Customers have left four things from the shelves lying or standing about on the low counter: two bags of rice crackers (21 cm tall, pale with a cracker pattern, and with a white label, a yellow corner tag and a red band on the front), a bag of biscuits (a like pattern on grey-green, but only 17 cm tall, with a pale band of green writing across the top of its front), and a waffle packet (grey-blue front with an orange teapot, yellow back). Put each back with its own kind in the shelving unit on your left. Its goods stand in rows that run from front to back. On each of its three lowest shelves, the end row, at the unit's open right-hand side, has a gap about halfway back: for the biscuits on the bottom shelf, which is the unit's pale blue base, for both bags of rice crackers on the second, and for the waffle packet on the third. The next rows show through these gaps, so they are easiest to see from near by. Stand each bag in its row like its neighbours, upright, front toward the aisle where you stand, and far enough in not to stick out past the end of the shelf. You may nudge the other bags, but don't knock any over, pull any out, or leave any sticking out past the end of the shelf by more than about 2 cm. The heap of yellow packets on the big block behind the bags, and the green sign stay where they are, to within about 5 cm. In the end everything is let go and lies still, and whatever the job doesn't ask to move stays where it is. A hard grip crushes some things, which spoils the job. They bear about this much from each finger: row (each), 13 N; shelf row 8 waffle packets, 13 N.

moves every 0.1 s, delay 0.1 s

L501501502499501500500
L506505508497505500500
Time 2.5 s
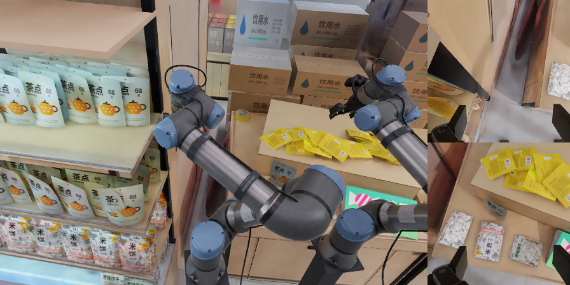C540 R640659491492587549599501513088 L476664469496589546599498514088

L513510517494511499500
L521516527491518499500
L529522534488523499500
L539529540486526500500
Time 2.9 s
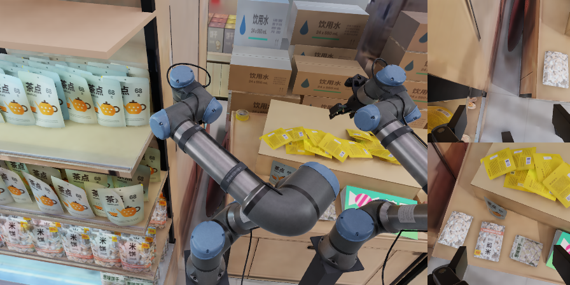C540 R640659491492587549599501513088 L483669477504593536600497494088

L549534543485529502500
L558540544485531503500
L566544541485533504500
L572547537485532504500
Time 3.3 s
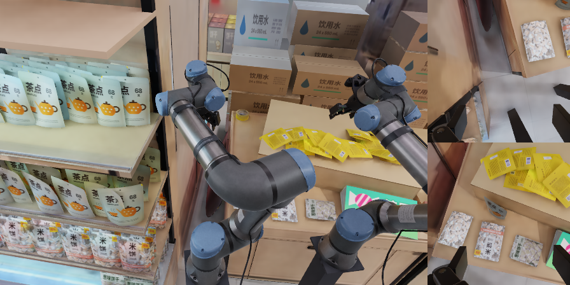C540 R640659491492587549599501513088 L500681491511598517593496462088

L574547530486530505500
L571545523488527506500
L563540515490524506500
L550531509493518505500
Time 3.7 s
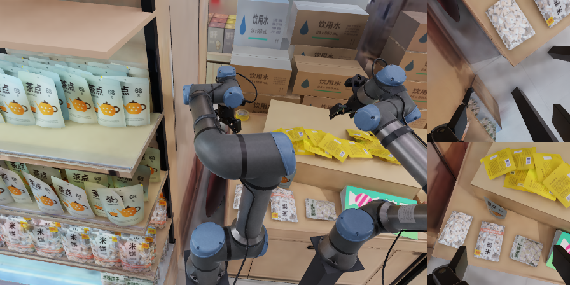C540 R640659491492587549599501513088 L529699501506600495570493429088

L531520504495511503500
L514509502498505501500
L503502501
hold
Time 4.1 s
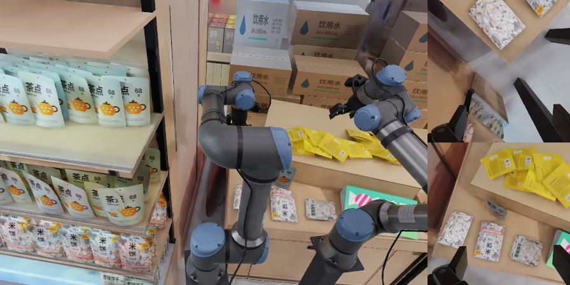C540 R640659491492587549599501513088 L537704502502600491563491423088

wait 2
L501501504500501501500
L504504513500504503500
L509509527499509506500
L515516540498514510500
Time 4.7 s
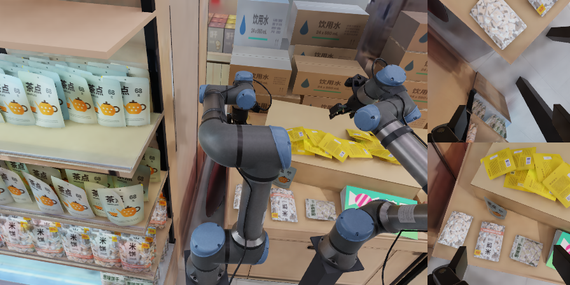C540 R640659491492587549599501513088 L538705505500600491561493421088

L523524551498518513500
L532532560498521516500
L544541566499524517500
L555550567499526519500
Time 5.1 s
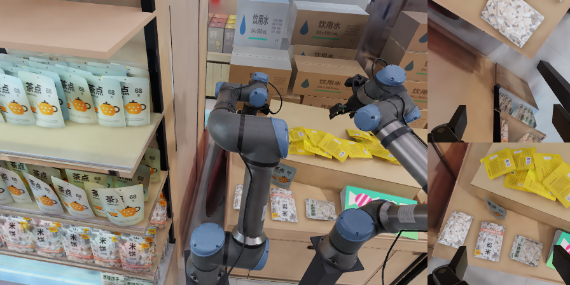C540 R640659491492587549599501513088 L547714524481598491542500409088

L567559564499528520500
L577566558499529521500
L586572548499529522500
L590576536500529522500
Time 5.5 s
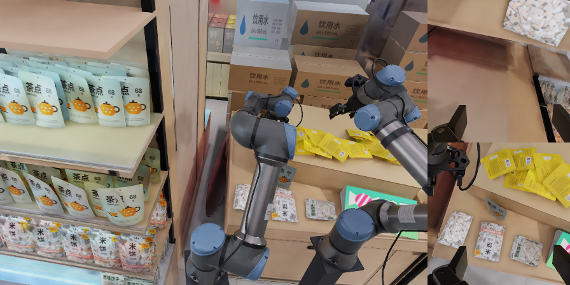C540 R640659491492587549599501513088 L572735547455589502507506400088

L591578523501528521500
L587576511502526519500
L581571501502523517500
L570563493502520516500
